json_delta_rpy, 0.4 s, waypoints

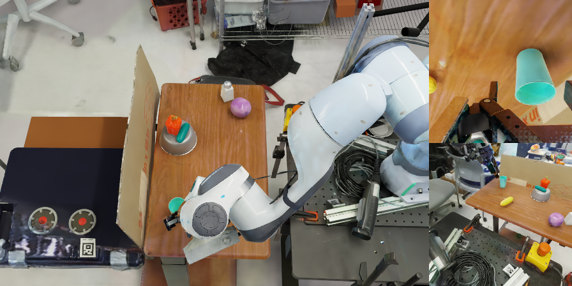R 630 205 89, 23 -41 -88, 86 50 -1, 69. Camera 517 695 1250, 4 -52 -85, -100 -8 0

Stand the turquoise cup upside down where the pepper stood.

{"arm": {"position": {"x": 12.6, "y": 1.5, "z": -4.4}, "rotation": {"roll": -1.7, "pitch": -1.2, "yaw": 0.0}, "grip": 0.77}}
